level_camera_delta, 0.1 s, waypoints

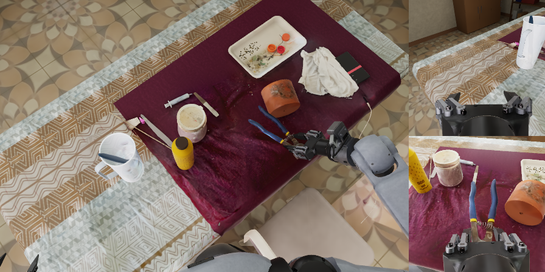R 275 1018 380, -49 76 42, 64 0 76, 46. L -501 977 31, 4 59 80, 100 0 -4, 90. Camera 1158, 0 93 37, 100 0 0

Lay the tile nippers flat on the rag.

R508491509501501501455
